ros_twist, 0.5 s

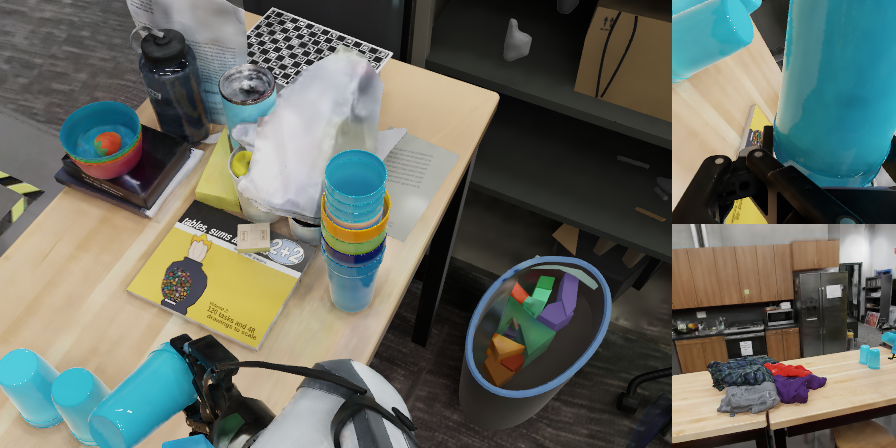R 376 435 188, 42 85 -30, 47 8 88, 74. Camera 145 159 910, 54 20 -82, 35 -94 0

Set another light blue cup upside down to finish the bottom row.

twist: {linear: {x: -0.046, y: 0.036, z: -0.125}, angular: {x: 0.07, y: 0.71, z: 0.00}}
gripper: {position: 0.053}
